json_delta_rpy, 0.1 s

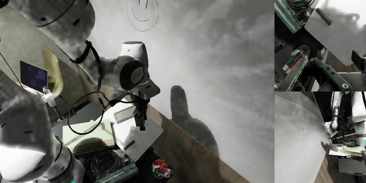R 346 -79 156, -9 -25 -96, 79 57 -22, 65. Camera 31 -362 757, 50 51 -70, 71 -70 0

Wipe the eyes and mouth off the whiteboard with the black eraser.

{"arm": {"position": {"x": 1.6, "y": 11.8, "z": -0.9}, "rotation": {"roll": 2.7, "pitch": 1.1, "yaw": 2.6}, "grip": 0.87}}
